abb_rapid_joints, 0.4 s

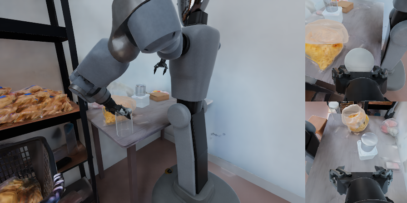R joints 69 28 -98 98 48 -19 -70, 437 -204 269, -2 46 -89, 100 6 1, 102. L joints 149 -32 -95 -115 -30 -7 66, 193 348 100, 16 -62 -76, -97 -26 1, 88. Camera -383 712 397, 67 -68 -30, -72 -70 0
T_ROB_R: MoveAbsJ [68.5,27.9,-98.2,98.5,48.4,-18.9,-69.5], vmax, fine, tool0;
T_ROB_R: g_MoveTo 102.3;
T_ROB_L: MoveAbsJ [149.3,-31.8,-94.9,-114.8,-29.6,-6.6,65.9], vmax, fine, tool0;
T_ROB_L: g_MoveTo 88.3;

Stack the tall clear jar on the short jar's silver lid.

T_ROB_R: MoveAbsJ [69.2,24.9,-98.5,98.8,49.0,-19.0,-70.3], vmax, fine, tool0;
T_ROB_R: g_MoveTo 103.2;
T_ROB_L: g_MoveTo 69.7;
